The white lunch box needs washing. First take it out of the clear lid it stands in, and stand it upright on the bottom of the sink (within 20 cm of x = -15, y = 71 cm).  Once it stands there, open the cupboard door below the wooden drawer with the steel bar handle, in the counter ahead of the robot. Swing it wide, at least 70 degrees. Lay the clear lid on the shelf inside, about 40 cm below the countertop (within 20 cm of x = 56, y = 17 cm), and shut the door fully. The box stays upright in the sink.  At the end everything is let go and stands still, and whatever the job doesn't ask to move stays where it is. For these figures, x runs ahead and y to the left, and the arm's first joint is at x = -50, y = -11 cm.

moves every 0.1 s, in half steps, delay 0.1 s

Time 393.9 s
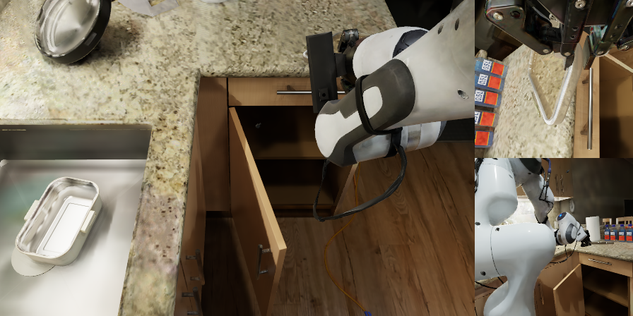C550 R560624419496564577484424562017e573521290

R550518360482478495490
R528552385479480496490
R514574408478486499490
R496594441478490501490
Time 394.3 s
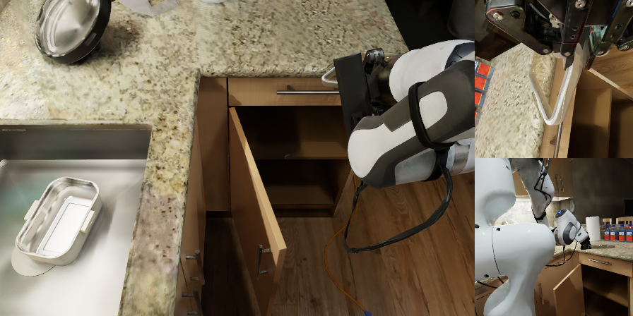C550 R567628406494569572477429567017e581515286

R484608463478494501490
R475634483477496502490
R472656495476498500490
R467676510475498498490
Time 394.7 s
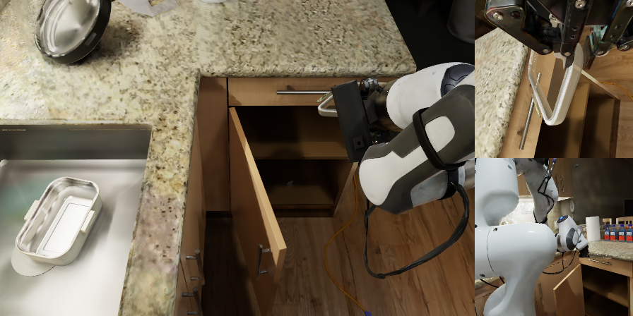C550 R565646401492577563474437574017e580519294

R465686520475500498490
R466684532473500499490
R467676543473500499490
R471660559480498500490
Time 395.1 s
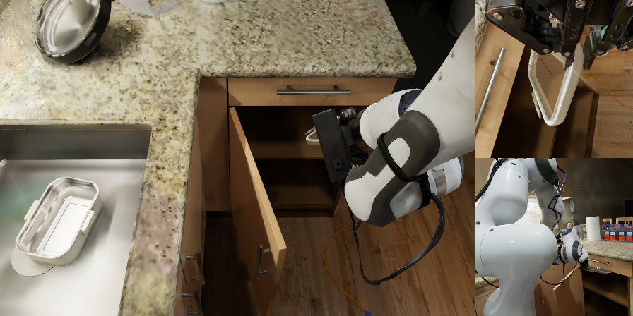C550 R562668403494584555474446580017e575531307

R475646568487496501490
R478634573494494501490
R478626575496492502490
R478614580498492501490
